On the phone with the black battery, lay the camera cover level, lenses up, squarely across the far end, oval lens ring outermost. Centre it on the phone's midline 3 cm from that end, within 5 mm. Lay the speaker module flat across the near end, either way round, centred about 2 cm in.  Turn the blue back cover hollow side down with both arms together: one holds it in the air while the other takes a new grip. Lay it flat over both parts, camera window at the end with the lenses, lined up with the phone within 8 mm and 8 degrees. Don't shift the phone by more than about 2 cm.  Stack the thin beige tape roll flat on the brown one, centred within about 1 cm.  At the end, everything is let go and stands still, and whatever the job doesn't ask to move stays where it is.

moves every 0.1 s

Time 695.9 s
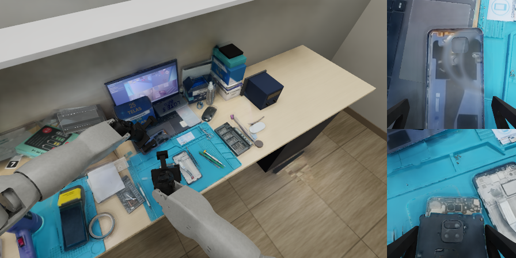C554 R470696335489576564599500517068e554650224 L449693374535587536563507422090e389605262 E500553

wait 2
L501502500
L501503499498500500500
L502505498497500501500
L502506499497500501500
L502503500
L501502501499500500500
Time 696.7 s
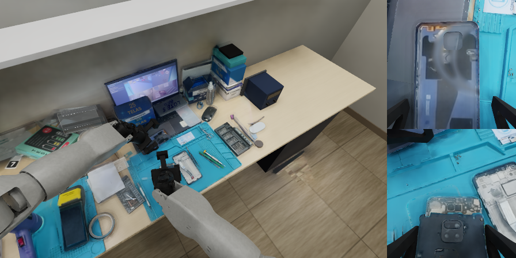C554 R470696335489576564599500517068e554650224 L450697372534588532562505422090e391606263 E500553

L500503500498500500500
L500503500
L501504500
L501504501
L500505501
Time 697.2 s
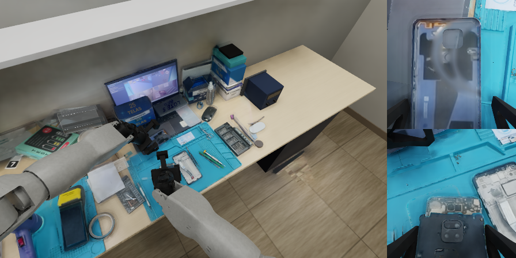C554 R470696335489576564599500517068e554650224 L450699372534589531563503422090e392607264 E500553

L500504501
L500504500
L500504500
L500505501
L500505500
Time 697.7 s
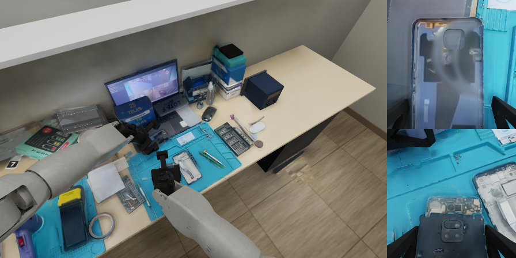C554 R470696335489576564599500517068e554650224 L450700373534589531562503422090e393607264 E500553

L500500500
hold
hold
hold
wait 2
L500502500
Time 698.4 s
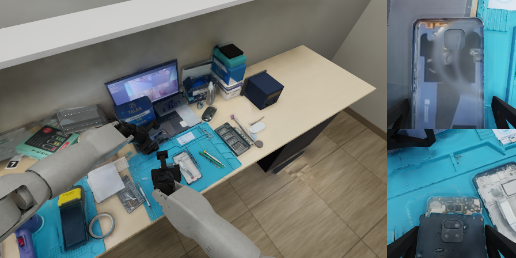C554 R470696335489576564599500517068e554650224 L451700373534589531562503422090e393608264 E500553

L500502500500500500471
L500501500500500500471
L502501497499500499484
L502501497499500499485
L501501498499500499485
L501501498
L502501498
L502501498
L502500498
L501501498
hold
hold
L501501498
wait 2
L500499499
L500496498
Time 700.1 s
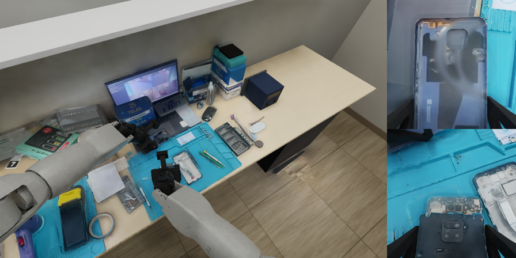C554 R470696335489576564599500517068e554650224 L450700373534588532563504422076e393607264 E500553

L500488496499499497490
L499481496499497495490
L495473494500493492490
L489468494501490491490
L486471489500489489490
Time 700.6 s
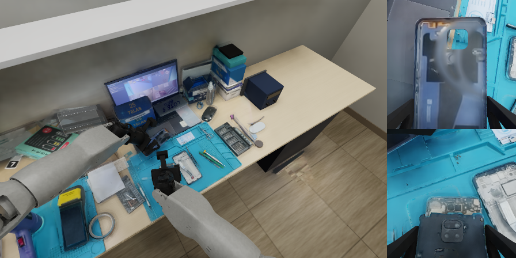C554 R470696335489576564599500517068e554650224 L454691367545584530567490427076e388606258 E500553

L485478485499489488490
L484484482499488487490
L484487482499488487490
L484489481498489487490
L484489482498488487490
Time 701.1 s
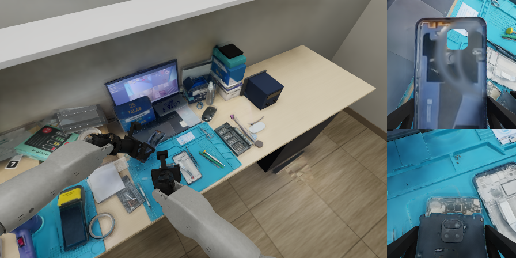C554 R470696335489576564599500517068e554650224 L451684356560571535574466442076e379605244 E500553

L484487483499488487490
L484488481499488488490
L484490480498488488490
L484490481498489487490
L484489482498489487490
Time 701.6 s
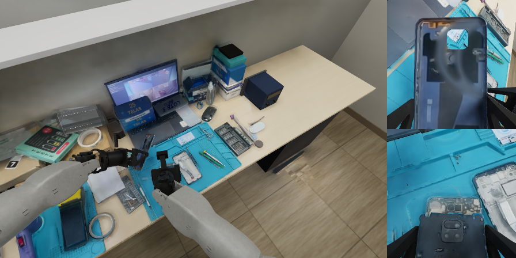C554 R470696335489576564599500517068e554650224 L447677345571553546570440461076e371601229 E500553

L485488482498488487490
L486488482498488487490
L486489480498489487490
L486489480498489488490
L486489481498489488490
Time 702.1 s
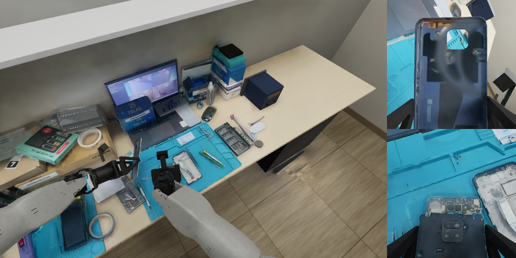C554 R470696335489576564599500517068e554650224 L442672334573535559556420478076e365595218 E500553

L489490484498489487490
L490492486497489487490
L493493489497489487490
L495494491498489487490
L497495494498489487490
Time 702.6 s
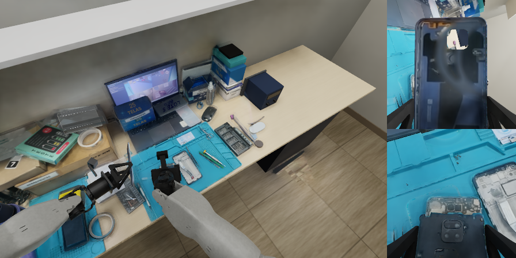C554 R470696335489576564599500517068e554650224 L440669327568520570537407491076e363591212 E500553

L499496495498489487490
L499497499499494493490
L500497500499495494490
L499495500499493491490
L500494501499493491490e507513485
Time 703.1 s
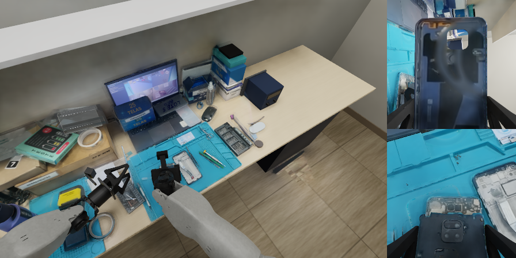C554 R470696335489576564599500517068e554650224 L439667324560509579517401499076e364593207 E500553

L501498498498493492490e509516480
L501501494497492490490
L503504492497494492490
L503501497499497496490e510514483
L500497504e508511487
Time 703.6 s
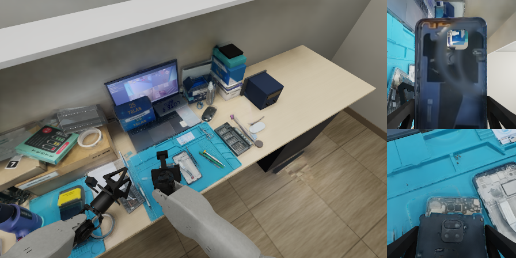C554 R470696335489576564599500517068e554650224 L439667321553504585503400503076e368599199 E500553

L500497504
L502501500
L499498503
L499497505
L499498504
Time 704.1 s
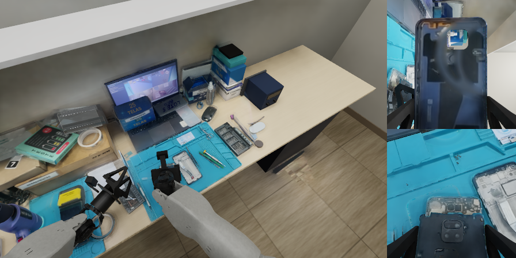C554 R470696335489576564599500517068e554650224 L440667321553504585503400503076e369601198 E500553

L500498503
L499498502
L499498502
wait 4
R500501500
R500501502
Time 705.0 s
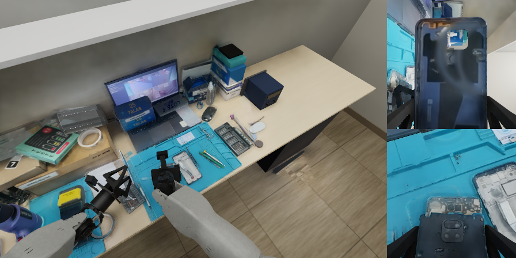C554 R470697335489576564599500517068e553650224 L440667322553504585503400503076e369601198 E500553

R500503504
R500504506
R499504507
R499504507e493499501
R499503506e493499500
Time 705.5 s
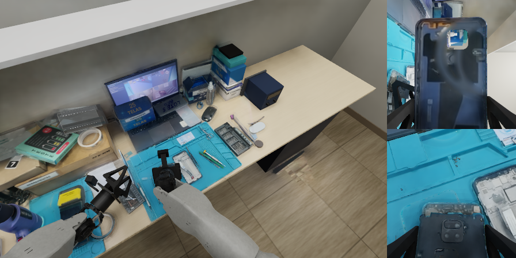C554 R471699339489576564599500517068e553650226 L440667322553504585503400503076e369601198 E500553

R498503503500499500490
R498504502
R500504502
R500501503
hold
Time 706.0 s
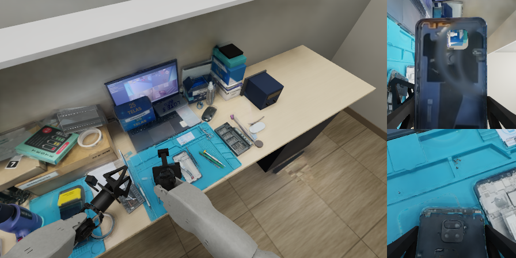C554 R470700339488576564598500518068e552649227 L440667322553504585503400503076e369601198 E500553

hold
hold
hold
R500499500501500499514
R500500500501500500512
R499500499500500500509
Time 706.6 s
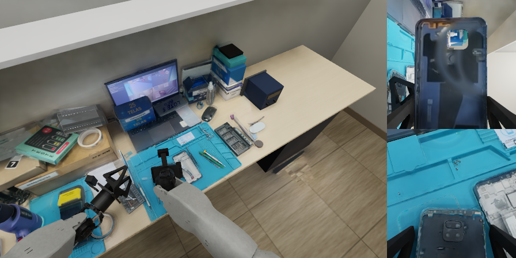C554 R470700340488576564598500518079e552649227 L440667322553504585503400503076e369601198 E500553

hold
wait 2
R501498500
R501496500
R500489499499499502500
R499484499498499504500
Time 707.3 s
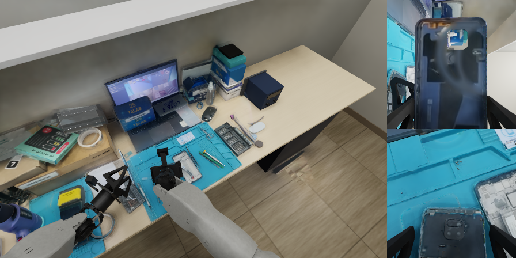C554 R470699339488576564598500518079e552649227 L440667322553504585503400503076e369601198 E500553

R498477500497499509508
R498477499495498511508
R497480497493496514508
R495483497493496516500
R495488497493496516500e519501507
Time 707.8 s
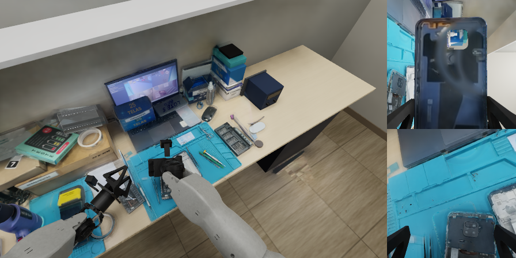C554 R466687339465577554594527522089e554650226 L440667322553504585503400503076e369601198 E500553

R493491496492496516500e522500510
R495491499493496516500
R497488503494497516500
R493488500493496517500e517499510
R492491497493496517500e519498513
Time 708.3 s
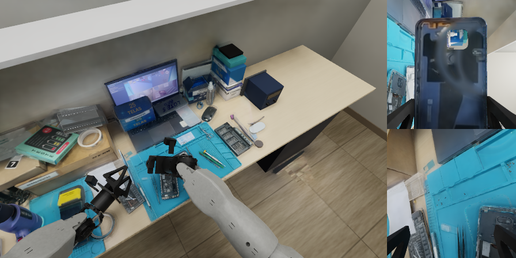C554 R460682336437567539578559523089e561650230 L440667322553504585503400503076e369601198 E500553

R495491501494496516500
R498492503493497515500
R495493500492497516500
R492492497492496516500e513497513
R491492497492496516500e516496516
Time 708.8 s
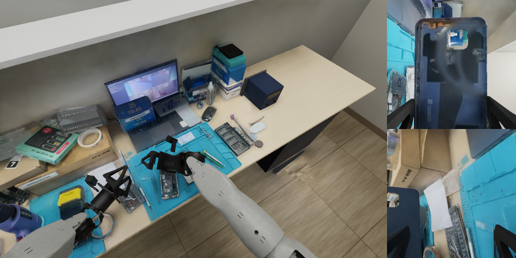C554 R455677334416548526553583517089e566649234 L440667322553504585503400503076e369601198 E500553

R496491503494496515500
R499492506494497515500
R494493500492496516500
R492493497492496516500e507495515
R490492497492496516500e508494518
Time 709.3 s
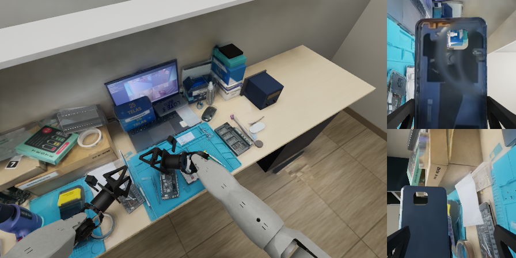C554 R451672333404523515525597508089e568647239 L440667322553504585503400503076e369601198 E500553

R493490501493496516500
R497490507493498515500
R493494500494497513500e500495514
R487493495495497511500e500494515
R488495496497498506500
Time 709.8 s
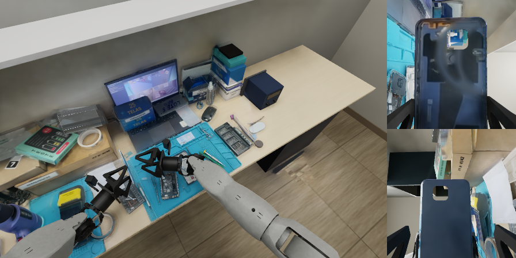C554 R446669332400501508501600498089e568645246 L440667322553504585503400503076e369601198 E500553

R494495502499501504500
R493497499e503496509
R492499496e505496510
R494498497
R498497503
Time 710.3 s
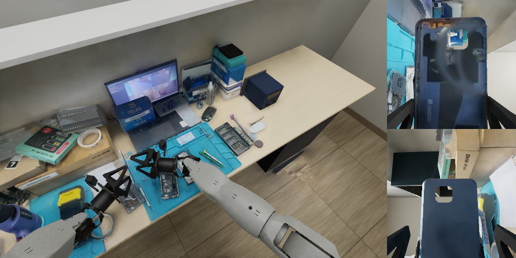C554 R442668330400498508498600498089e568644248 L440667322553504585503400503076e369601198 E500553

R498498501
R498499499e505496509
R497500499e507495510
hold
R503497506
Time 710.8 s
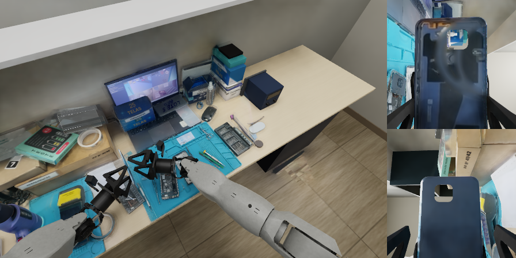C554 R440667329400498508498600498089e569643250 L440667322553504585503400503076e369601198 E500553

R503499504
R503500502
R502500501
hold
hold
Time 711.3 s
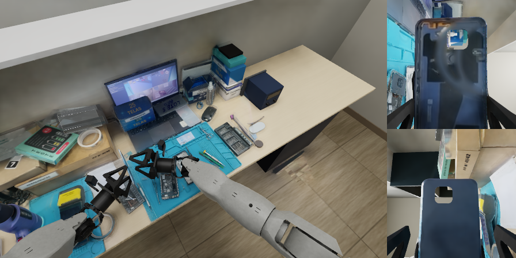C554 R441668330400499508498600498089e570643251 L440667322553504585503400503076e369601198 E500553

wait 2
R499499499
R498499499
R496499498500499501500
R493498497e500496508
R491499495501499500500e500496509
R491498496
R495498500
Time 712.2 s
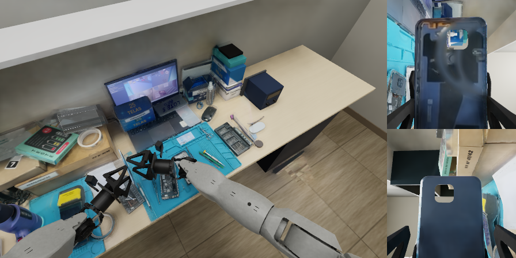C554 R439667329400498508497600498089e570642252 L440667322553504585503400503076e369601198 E500553

R494499498501499500500
R492498496
R493498496
R493499495e500497506
R494500495e501497506
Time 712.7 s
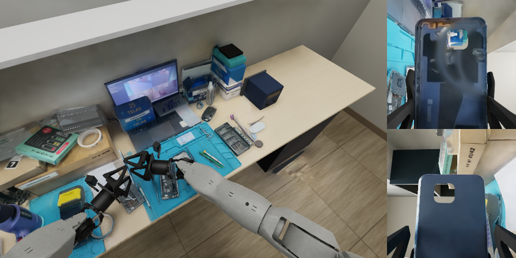C554 R436667327400497507497600499089e569642253 L440667322553504585503400503076e369601198 E500553

R496499498
R498497502
R498498501
hold
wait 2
R499499500501500500471
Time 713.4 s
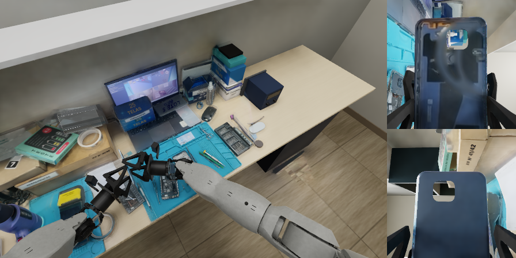C554 R435667327400498507497600499089e569641254 L440667322553504585503400503076e369601198 E500553

R499499500501500500471
R500500500500500500484
R500500500500500500484
R500500499500499500484
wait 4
L500500499499500500515
L500500499499500500515
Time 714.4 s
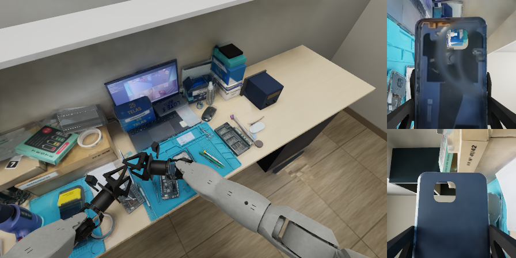C554 R435667327400497507497600499077e569641254 L440667322553504585503400503078e369601198 E500553

L500500500500500500512
hold
hold
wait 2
R503500502501501498490 L498500499
R507500505502501496490 L496500498
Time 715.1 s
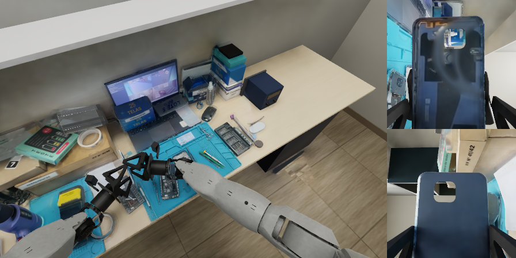C554 R436668327400499507499600499077e570641254 L440666322553504585503400503089e368600198 E500553

R513502507503502492490 L492500494e504503485
R519502510505504489490 L488499491e505502480
R523505509507505485490 L487501482
R523507505507505484490 L491506472
R520508499507504483490 L489500472e497486477
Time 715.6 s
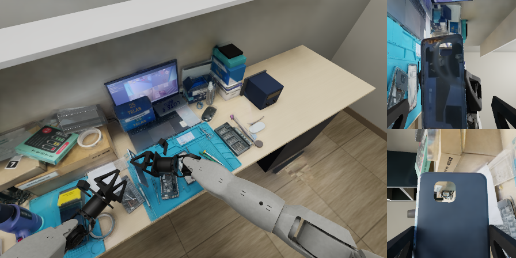C554 R443670330403520513521597507077e578641254 L435665317553504585503400502090e368598192 E500553

R517509495508504483490 L485493475e497485475
R515509493508504484490 L488493474e499486474
R515511491507504484490 L493497469e499486474
R515512492507505483490 L496502473e502491476
R515511492507505483490 L497502480
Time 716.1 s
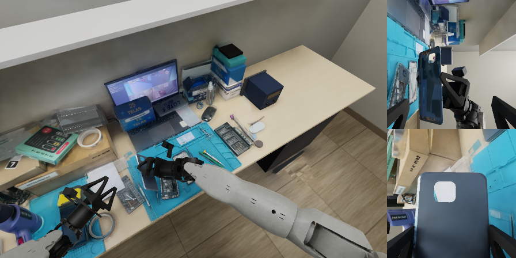C554 R452676328416548525552584517077e586640253 L429661309553504585504400502090e367592183 E500553

R514510492507504483490 L500502489
R515510492507504483490 L501500496e511510484
R515509493507505484490 Le514516482
R515509494507505484490 L501501498
R514509494507504484490 L503505495
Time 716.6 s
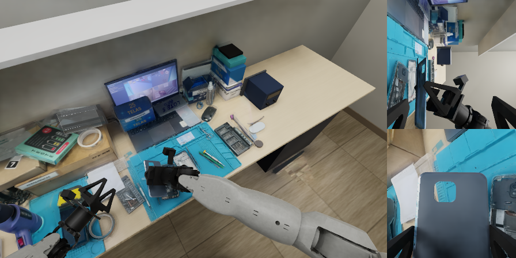C554 R461683324440570539579557521077e589640251 L429661306553504585503400502090e371596176 E500553

R513509493507504483490 L501502498e511511487
R513508495507504483490 L499498502e515515485
R513506495507504484490
R511505494508504484490 L502503497
R510506494508504484490 Le513512488
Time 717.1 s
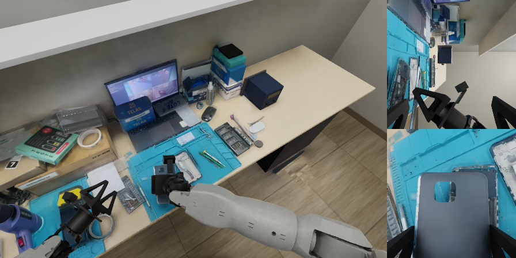C554 R470689322468579552595525520077e587641250 L429661306553504585503400503090e374599173 E500553

R509507495506504486490 L498498502e516515486
R507511492504504487490e441537404
R505515485501503490490e446531410 L503503497
R508521487501504489490e451523424 Le512511490
R509523490501504489490e456516438 L498498502e515513489
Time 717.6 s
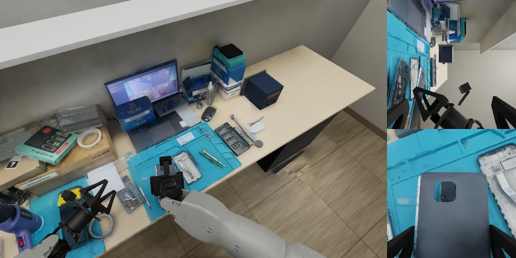C554 R471688323479578559597512519077e575649234 L429661306554505584504400503090e377602170 E500553

R508520493500503491490e464510452
R501516493498502496490e472505468 L502502498
R495510495
R495505502 L498498502e513511491
R500502506e486500490 Le515513490
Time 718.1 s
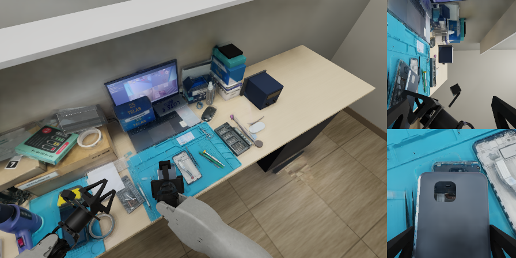C554 R473694323486579560598505517077e564651221 L428661306553504585504400502090e381605167 E500553

R501501507e484501487
R497503499 L501502499
R492505492
R499503497 L498498501e507505496
Le507505496
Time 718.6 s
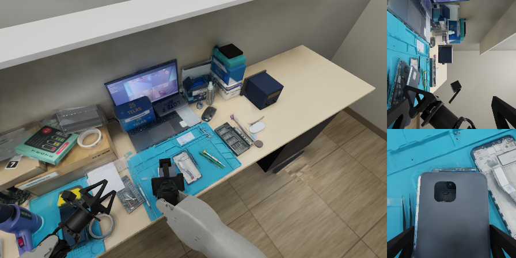C554 R473694324486579560599505516077e560652218 L428661306553504585504400503090e383607165 E500553

hold
L502501499
hold
hold
hold
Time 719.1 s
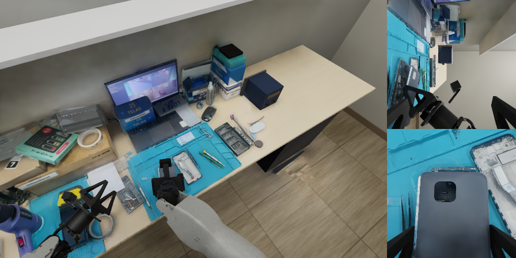C554 R473695324486579560599505516077e560652218 L429662306553504585503400503090e384608165 E500553

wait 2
R499501501
R499502502
R499503505
R499503507
R499503510500500501490
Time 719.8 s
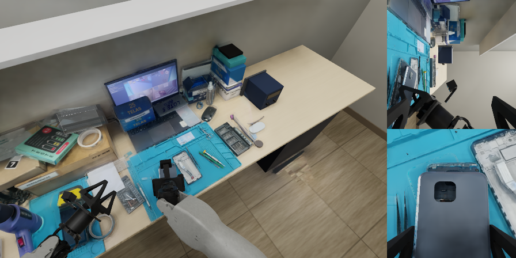C554 R473698324486580559599505516077e560652219 L429662306553504585503400503090e385608165 E500553

R498502512e491499502
R498500510500500501490e490499499
R497500506
R495503502
R498504503500499500490
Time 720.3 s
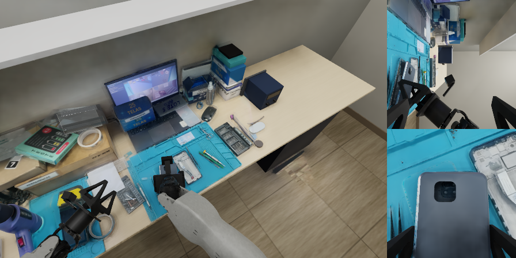C554 R473700328485580558599506516077e557651220 L429662306553504585503400503090e385608165 E500553

R498502505
R498499507
R498498506e494499500
R498498504e494499498
R497498501
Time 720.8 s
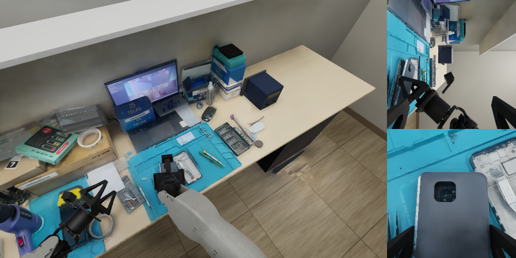C554 R473700331485580559598507516077e556651221 L429662306553504585503400503090e385608165 E500553

R498500499
hold
hold
hold
R499499500500500501514
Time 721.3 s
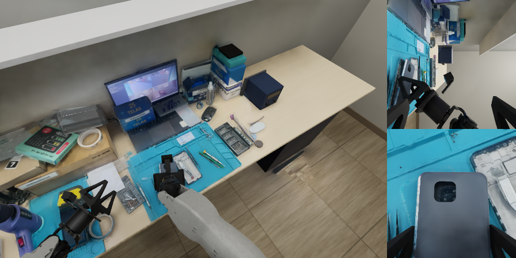C554 R473700330485580559598507516077e556651220 L429662306553504585503400503090e385608165 E500553

R499499500500500501512
R500500500500500500509
hold
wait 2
R500497500
R500496500
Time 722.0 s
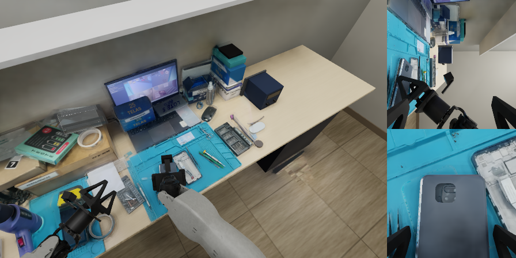C554 R472700330485580558598507516087e556651220 L429662306553504585503400503090e385608165 E500553

R500498500e504500504 Le500500500
R501491498
R501482497
R503486500e505500501 Le500500500
R505481495
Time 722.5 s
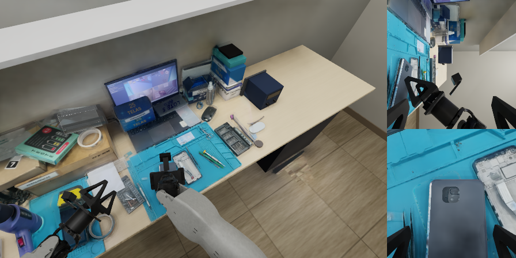C554 R471694329484579559598508517087e556651220 L429662306553504585503400503090e385608165 E500553

R506487495e507501499 Le500500500
R505478493
R503485496e505500500 Le499500500
R504480493
R504487495e506500499 Le500500500
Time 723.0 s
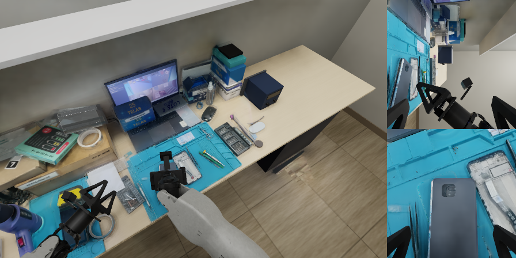C554 R474685326485580558598507516087e559651219 L429662306553504585503400503090e385608165 E500553

R505482493
R505482493
R503489495e504500498 Le499500500
R501498498
R503501501
